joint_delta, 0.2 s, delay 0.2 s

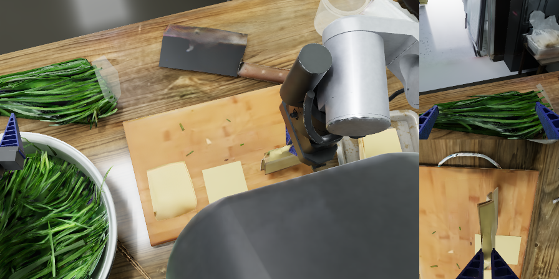R joints -49 -58 46 -128 -69 94 70, 268 -159 169, 0 0 -100, -100 -5 0, 9. L joints 18 50 3 -119 45 14 86, 432 321 228, 92 -25 -29, -24 -97 4, 103. Camera 128 26 900, 25 -7 -97, -27 -96 0

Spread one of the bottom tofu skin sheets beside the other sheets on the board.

R508451531393499481577495
